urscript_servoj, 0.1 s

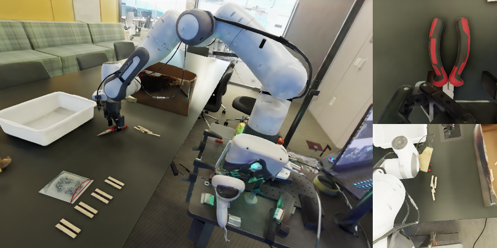R joints -3 61 4 -85 -7 146 -71, 683 14 23, -3 0 -100, -97 24 3, 69. Camera 89 662 599, 25 -82 -51, -91 -38 16
servoj([-0.0495, 1.0672, 0.0706, -1.4752, -0.1180, 2.5397, -1.2414])
rq_move(47)

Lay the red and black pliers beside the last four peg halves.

servoj([-0.0444, 1.1135, 0.0655, -1.4201, -0.1212, 2.5508, -1.2401])
rq_move(48)
